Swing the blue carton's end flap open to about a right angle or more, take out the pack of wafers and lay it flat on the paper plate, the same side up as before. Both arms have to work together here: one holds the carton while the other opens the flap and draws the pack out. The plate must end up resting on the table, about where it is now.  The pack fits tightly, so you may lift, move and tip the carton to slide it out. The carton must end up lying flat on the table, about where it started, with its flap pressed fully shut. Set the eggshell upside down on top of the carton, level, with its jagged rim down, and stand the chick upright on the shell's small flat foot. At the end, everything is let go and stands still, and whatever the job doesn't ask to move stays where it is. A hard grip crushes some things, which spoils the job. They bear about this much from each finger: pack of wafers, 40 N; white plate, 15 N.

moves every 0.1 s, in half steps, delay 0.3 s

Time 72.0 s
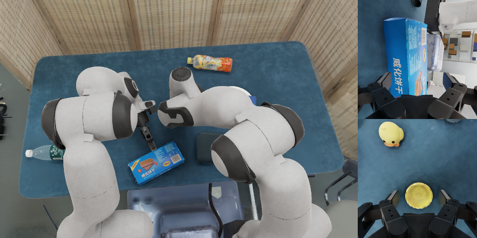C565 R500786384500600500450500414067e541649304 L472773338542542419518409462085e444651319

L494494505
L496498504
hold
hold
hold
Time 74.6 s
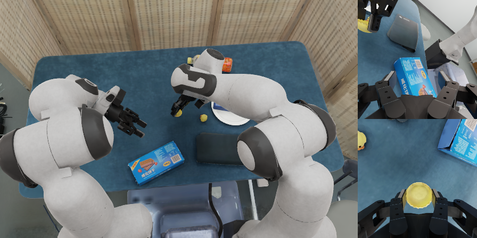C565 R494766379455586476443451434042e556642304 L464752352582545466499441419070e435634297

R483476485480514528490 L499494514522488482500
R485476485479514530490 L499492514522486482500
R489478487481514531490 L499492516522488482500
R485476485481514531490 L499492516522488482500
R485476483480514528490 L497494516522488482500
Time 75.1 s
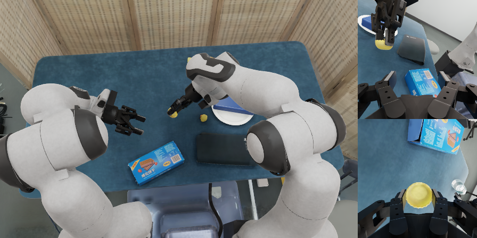C565 R490760375431565469451426453042e562643306 L463750356592537484501458409070e432634296

R485476485480514528490 L497494514522488482500
R487476485482514529490 L497492514521488484500
R487476485482516529490 L499492516521488484500
R487476485480516528490 L501492516522488482500
R487476485479514530490 L515494513522488482500
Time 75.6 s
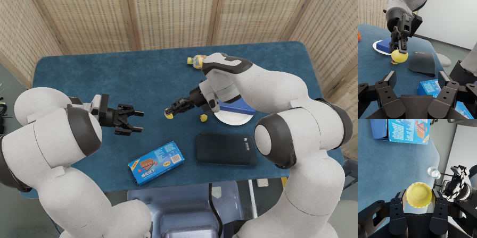C565 R487754371412538470469408474042e568645309 L463748360597523500505476403070e429636297

R487476487482514529490 L527498514522488482500
R493486491491508517490 L525498508513492489500
R495490494495504510490 L520500506506494495500
R494488496493504507490 L516498505506496497500
R496490496493504509490 L522498504506496495500
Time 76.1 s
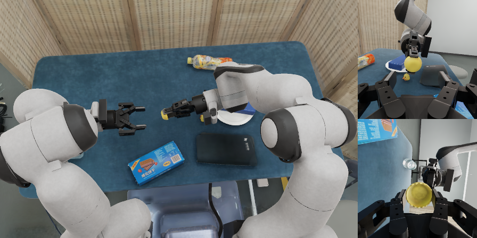C565 R484749368403512478490401492042e572648312 L467746363599507512512492401070e426638300

R498494494493504507490 L520500504506496495500
R498492498495502508490 L514500505506496497500
R496492496496502506490 L514500503504498496500
R498492496496502506490 L516500503504498496500
R498494496496504506490 L516502503504496496500
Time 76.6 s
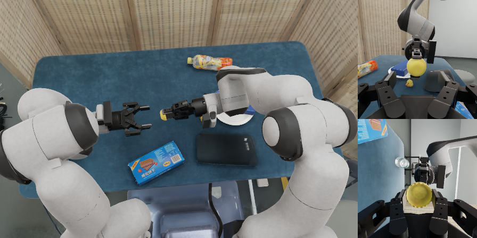C565 R483747367402504481496400498042e573649313 L470746365599503515515497401070e426639301

R498494496 L510500503
hold
hold
hold
hold
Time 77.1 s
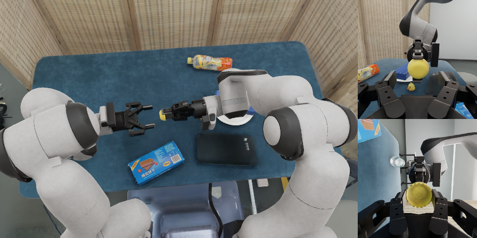C565 R482746366401500483499400500042e573649313 L473746365599500517517499401070e426639302

hold
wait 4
L514500499502500500492
L528498500502500498492
L526500500502500498494
L520500502
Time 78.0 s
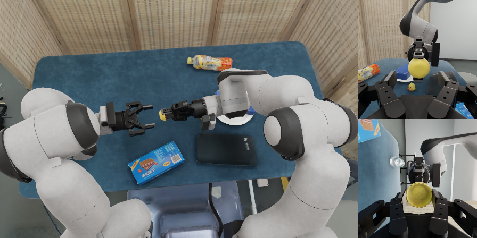C565 R482746366402500483500400500042e574649313 L474746365599500517517499401068e427639302

L512500503
L518500501
L512500503
L510500503
L508500503
